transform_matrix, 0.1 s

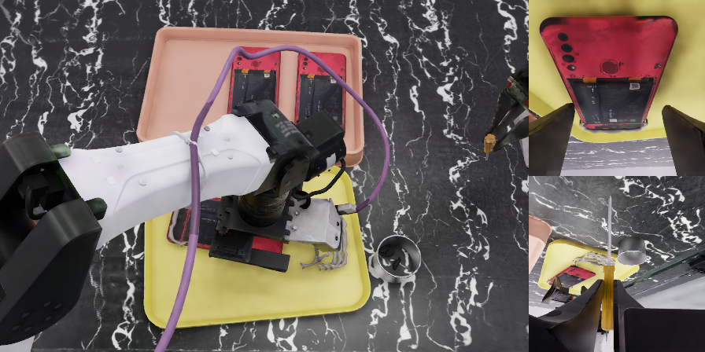R 320 -299 155, -11 16 -98, -83 -55 1, 10. L 249 42 29, 1 9 -100, -99 16 1, 87. Camera -6 -7 710, 44 0 -90, 1 -100 0
right matrix: 0.541 -0.833 -0.113 0.320 -0.818 -0.553 0.160 -0.299 -0.195 0.006 -0.981 0.155; gripper: 0.010
left matrix: -0.164 -0.986 0.009 0.249 -0.982 0.164 0.092 0.042 -0.092 0.006 -0.996 0.029; gripper: 0.087

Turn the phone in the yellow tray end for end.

right matrix: 0.543 -0.832 -0.112 0.319 -0.817 -0.554 0.160 -0.299 -0.195 0.005 -0.981 0.155; gripper: 0.000
left matrix: -0.163 -0.987 -0.002 0.251 -0.982 0.162 0.096 0.039 -0.094 0.017 -0.995 0.016
